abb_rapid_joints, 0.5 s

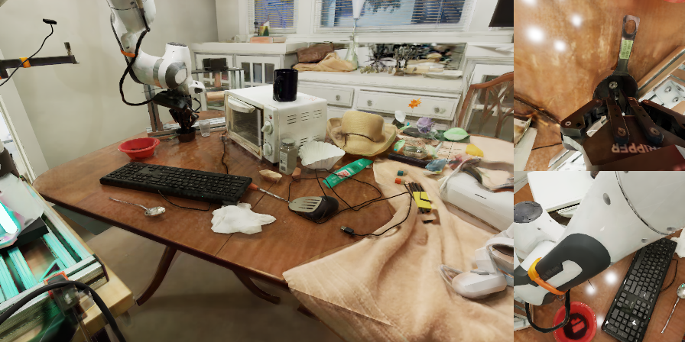R joints 11 53 15 -93 -5 155 6, 644 322 47, 8 22 -97, -30 94 18, 15. Camera 11 -654 417, 66 60 -46, 66 -75 -3
MoveAbsJ [11.1,52.6,14.9,-93.0,-4.6,154.6,6.1], vmax, fine, tool0;
g_MoveTo 15.5;

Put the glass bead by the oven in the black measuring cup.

MoveAbsJ [12.8,56.4,13.7,-88.2,-5.2,154.9,6.8], vmax, fine, tool0;
g_MoveTo 28.3;
